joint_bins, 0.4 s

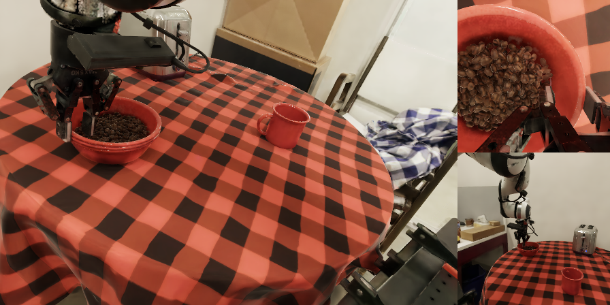R joints -5 51 36 -93 -32 134 25, 614 317 60, -2 10 -100, -31 95 10, 35. Camera 186 419 349, 57 -60 -55, -59 -77 24

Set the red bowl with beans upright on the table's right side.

130 126 125 127 131 130 127 100
